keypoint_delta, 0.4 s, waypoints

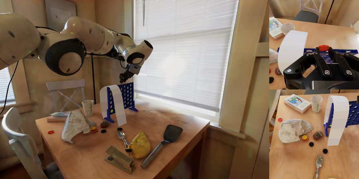R -87 160 960, -49 70 52, 67 -8 74, 30. Camera 434, 0 23 97, 100 0 0

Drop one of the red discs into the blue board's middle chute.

R497504499519498522478503477
